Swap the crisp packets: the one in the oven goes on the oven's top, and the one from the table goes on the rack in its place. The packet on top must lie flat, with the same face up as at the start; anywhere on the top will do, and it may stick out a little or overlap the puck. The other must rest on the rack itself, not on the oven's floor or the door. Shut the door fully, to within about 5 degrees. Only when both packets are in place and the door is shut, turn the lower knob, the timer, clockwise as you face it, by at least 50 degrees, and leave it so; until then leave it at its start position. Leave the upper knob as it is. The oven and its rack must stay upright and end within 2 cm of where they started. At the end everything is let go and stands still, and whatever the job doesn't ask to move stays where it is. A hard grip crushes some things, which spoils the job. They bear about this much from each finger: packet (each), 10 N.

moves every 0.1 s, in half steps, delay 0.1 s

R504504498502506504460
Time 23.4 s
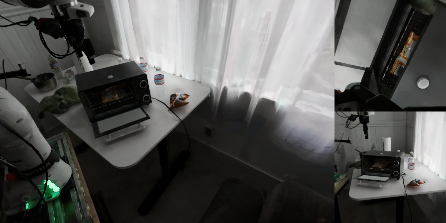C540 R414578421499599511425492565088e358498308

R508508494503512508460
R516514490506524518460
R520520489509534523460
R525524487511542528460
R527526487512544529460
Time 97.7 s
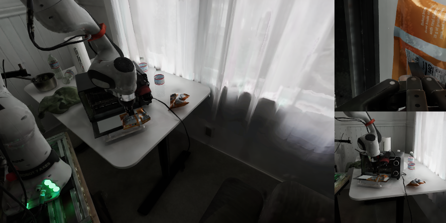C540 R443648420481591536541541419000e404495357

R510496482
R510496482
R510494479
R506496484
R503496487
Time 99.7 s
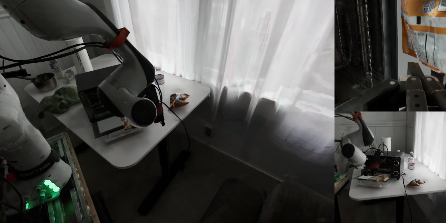C540 R453628395465557574522582448000e408493339

R560556449528500508500
R555560457526498509500
R551556462526498509500
R545564472523500507500
R536568486519502503500
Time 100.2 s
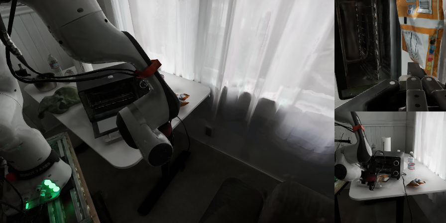C540 R458632385460539583514592463000e427502345

R527568499516500500500
R522562508513500500500
R521552510511500499500
R521546510510500498500
R519542508510502498500
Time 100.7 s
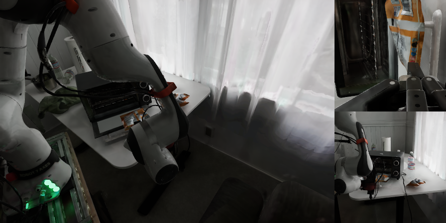C540 R459639384459532585511595470000e438511349

R519540508510502498500
R519542508510504498500
R518538507508504497500
R519532506505504497500
R519526506504502495500
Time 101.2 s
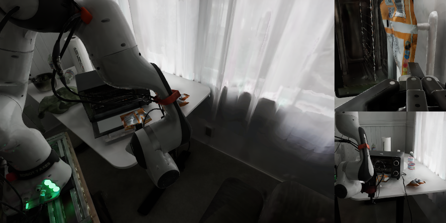C540 R459643385458528586510596473000e442515350

R519522506504502495500
R519520506504502495500
R516522506504504495500
R513520503504502495500
R507518501
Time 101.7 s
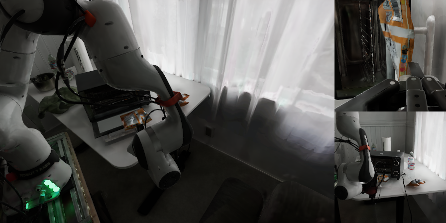C540 R461644386459528587511596474000e444517350

R506512500
R503504500
hold
R502494501
R499494502
